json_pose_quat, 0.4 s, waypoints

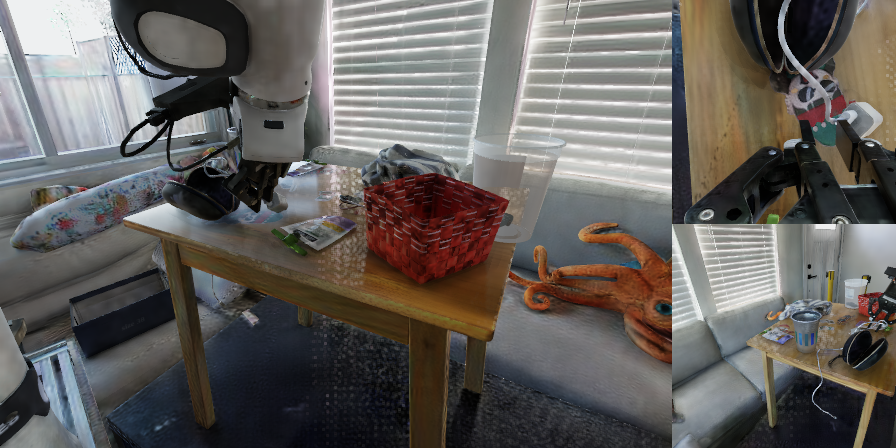R 371 41 47, 17 55 -82, 93 18 31, 24. Camera 102 -429 226, 62 68 -39, 73 -68 -2
{"arm": {"position": [0.371, 0.041, 0.047], "rotation": [0.101, -0.574, -0.762, -0.282], "gripper": 0.024}}

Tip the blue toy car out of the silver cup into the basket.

{"arm": {"position": [0.369, 0.029, 0.080], "rotation": [0.100, -0.569, -0.768, -0.276], "gripper": 0.025}}
